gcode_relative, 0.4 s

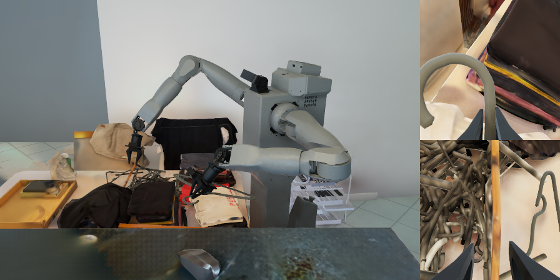R 700 -292 143, 29 37 -88, 92 -38 14, 34. L 551 297 210, 63 -8 -77, 17 -96 24, 11. Base. Head -6 64. Camera 984 1616 963, -34 -88 -34, -93 36 0

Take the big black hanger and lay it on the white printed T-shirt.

T1 G91 G1 X-1.1 Y-5.0 Z-2.3 A-0.2 B0.0 C-0.3 S33.8
T2 G91 G1 X-8.1 Y32.4 Z-16.8 A-0.1 B-0.3 C1.0 S0.0
